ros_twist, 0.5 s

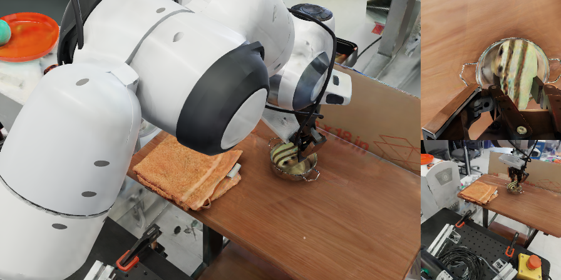R 653 21 52, 1 -1 -100, 30 95 0, 41. Camera -40 -326 890, 53 44 -73, 64 -77 0

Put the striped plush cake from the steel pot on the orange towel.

twist: {linear: {x: -0.018, y: 0.034, z: 0.072}, angular: {x: 0.00, y: 0.00, z: 0.00}}
gripper: {position: 0.001}
